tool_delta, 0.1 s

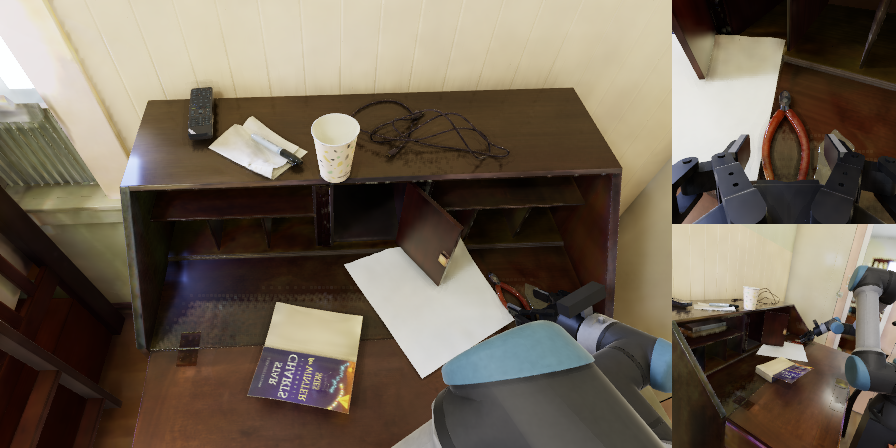R 412 846 417, -37 62 70, 88 0 47, 65. Camera 877, 0 80 59, 100 0 0

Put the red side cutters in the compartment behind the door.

R500499509500500500500
